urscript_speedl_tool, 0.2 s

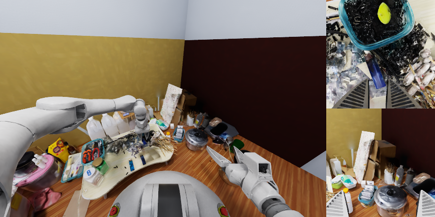R 287 436 299, 1 34 94, 100 -1 -1, 119. L -156 640 534, -5 99 13, 97 2 26, 30. Base. Camera 706, 0 55 84, 100 0 0

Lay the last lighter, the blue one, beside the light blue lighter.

speedl(in_tool([0.000, 0.000, 0.000, 0.00, 0.00, 0.00]), a=5) # right
rq_move(2) # right
speedl(in_tool([-0.029, -0.011, 0.051, 0.08, -0.11, -0.48]), a=5) # left
rq_move(187) # left
set_base([0.000, 0.000, 0.00])
